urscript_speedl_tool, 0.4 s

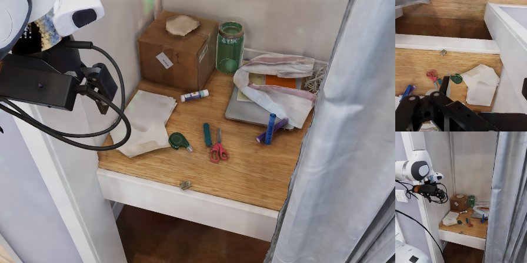R -194 443 466, 7 98 19, -97 2 25, 88. Camera 877, 0 74 68, 100 0 0

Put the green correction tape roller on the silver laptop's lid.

speedl(in_tool([-0.059, -0.015, 0.086, -0.08, -0.07, -0.20]), a=5)
rq_move(56)
